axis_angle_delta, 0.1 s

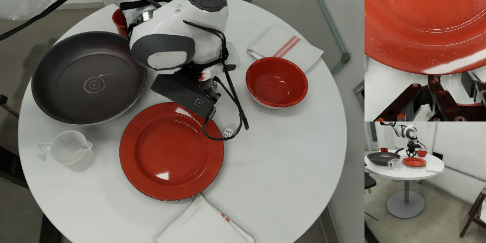R 753 23 19, -3 0 -100, -81 58 2, 36. Camera 694 -344 640, 4 45 -89, 100 -7 1

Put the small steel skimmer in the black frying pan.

position: 0.7 0.1 -0.9; rotation: 0.06 -0.98 -0.20 1.5; gripper: 3.6
